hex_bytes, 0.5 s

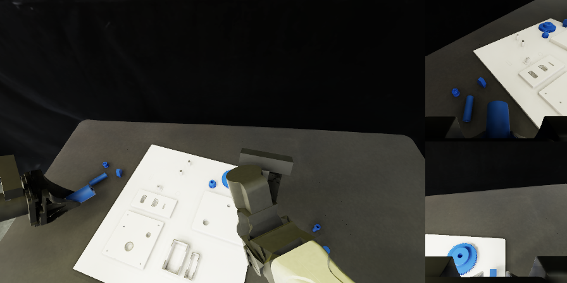R 95 489 241, 23 50 83, 97 -1 -25, 31. L -372 510 227, 67 49 56, 62 4 -78, 29. Camera 569, -2 78 63, 100 3 0

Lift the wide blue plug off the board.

7067FA89780080080094D7607F084B8107FF7F9FFF
